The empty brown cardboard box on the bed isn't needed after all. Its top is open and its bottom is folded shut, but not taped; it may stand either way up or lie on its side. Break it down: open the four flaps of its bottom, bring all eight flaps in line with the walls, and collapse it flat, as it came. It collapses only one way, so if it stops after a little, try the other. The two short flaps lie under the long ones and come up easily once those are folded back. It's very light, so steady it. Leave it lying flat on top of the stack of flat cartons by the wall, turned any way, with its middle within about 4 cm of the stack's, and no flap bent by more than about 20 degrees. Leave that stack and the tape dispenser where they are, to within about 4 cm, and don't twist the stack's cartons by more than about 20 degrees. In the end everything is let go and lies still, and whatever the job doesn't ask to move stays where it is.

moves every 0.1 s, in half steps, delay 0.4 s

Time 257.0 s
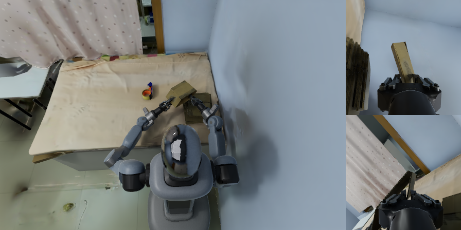C561 R527770444445507583565567537012e572795295 L502777438580469551470405489034e411776318

L466508549500498502490
L470510539
L483508523e497464538
L488506518500502502485e498466534
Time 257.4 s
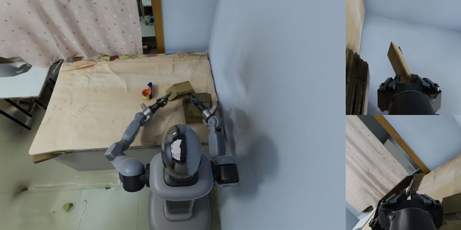C561 R527770444445507583565567537012e572795295 L496777449580468551469405489023e411771328

L488504520502502502485
L484504521500498502491
L493504515
L494504511
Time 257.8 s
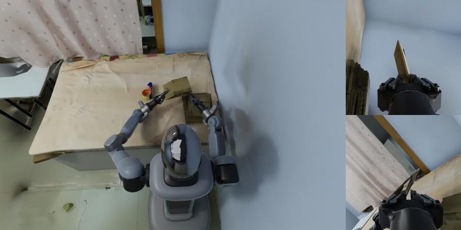C561 R527770444445507583565567537012e572795295 L491778455580468551470405489015e410763336

L494500511e503474525
L494502511500502500507
L496504509
L497504507
